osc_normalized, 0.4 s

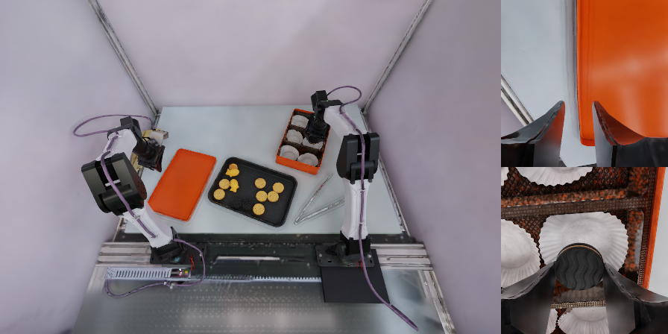R 509 -255 58, 34 -16 -93, -42 -91 0, 44. L 335 440 86, 24 -8 -97, -28 -96 1, 28. Camera -119 13 857, 51 3 -86, 1 -100 -3

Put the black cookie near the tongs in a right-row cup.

[0.002, -0.002, -0.060, 0.000, 0.000, 0.000, 0.18, 0.000, 0.000, 0.000, 0.000, 0.000, 0.000, 0.35]
